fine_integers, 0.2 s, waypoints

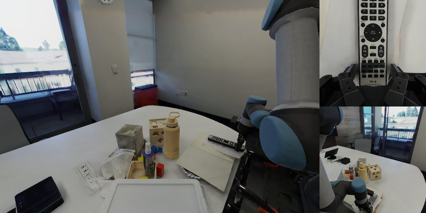R 270 -314 67, 10 0 -99, 2 -100 0, 64. Camera 229 449 563, 59 -72 -36, -78 -63 -2
26973,-31391,6660,31357,267,1645,6402

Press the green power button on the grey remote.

26975,-31399,8137,31364,287,1636,6356
